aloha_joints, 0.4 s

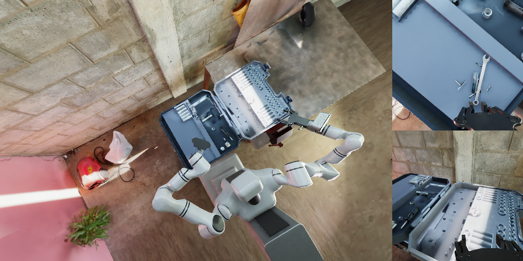R joints -26 79 -22 -102 -70 -102 143, 238 -415 168, 74 32 -59, 38 -92 -2, 62. L joints -78 -65 123 101 79 99 -207, 278 134 72, 1 0 -100, -77 -64 -1, 21. Camera 320 122 1086, 11 -6 -99, -51 -86 0
[-1.367, -1.142, 2.153, 1.770, 1.379, 1.720, -3.606, 0.35, -0.458, 1.384, -0.375, -1.782, -1.228, -1.778, 2.492, 1.00]

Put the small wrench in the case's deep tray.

[-1.334, -1.176, 2.185, 1.793, 1.426, 1.687, -3.615, 0.00, -0.458, 1.384, -0.375, -1.782, -1.228, -1.778, 2.492, 1.00]
